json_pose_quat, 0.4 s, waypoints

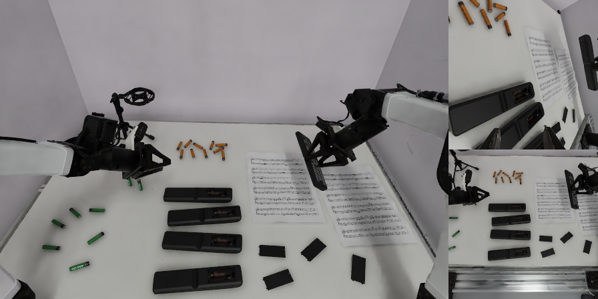R 397 -246 145, 7 62 -78, -9 78 61, 48. L 368 173 145, 42 -74 -52, -23 -64 73, 41. Camera -176 7 670, 76 0 -65, 1 -100 2
{"right": {"position": [0.397, -0.246, 0.145], "rotation": [0.047, -0.030, 0.944, 0.326], "gripper": 0.048}, "left": {"position": [0.368, 0.173, 0.145], "rotation": [0.423, 0.872, -0.012, 0.246], "gripper": 0.041}}

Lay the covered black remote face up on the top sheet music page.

{"right": {"position": [0.421, -0.365, 0.111], "rotation": [0.032, -0.026, 0.993, 0.107], "gripper": 0.036}, "left": {"position": [0.379, 0.252, 0.152], "rotation": [0.252, 0.881, -0.145, 0.374], "gripper": 0.040}}
